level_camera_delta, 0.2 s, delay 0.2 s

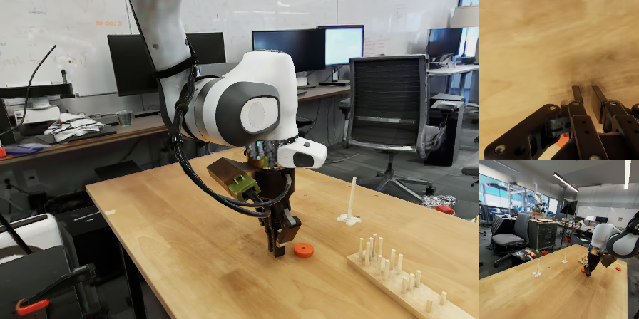R 46 341 514, 1 100 1, -39 0 92, 13. Camera 357, -2 31 95, 100 7 0

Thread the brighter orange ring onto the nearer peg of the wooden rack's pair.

R541453500499500501559
